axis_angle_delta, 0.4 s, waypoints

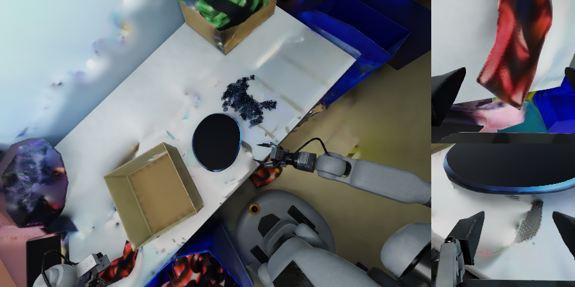R 376 -221 94, 75 42 -52, 48 -87 0, 71. L 485 639 126, -17 35 -92, -98 1 19, 98. Camera 385 -83 932, 19 -4 -98, -70 -70 -11

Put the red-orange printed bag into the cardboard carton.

right position: 0.0 0.0 0.0; gripper: 7.0
left position: -1.6 2.2 -5.5; rotation: 0.06 -0.13 -0.99 1.2; gripper: 9.8
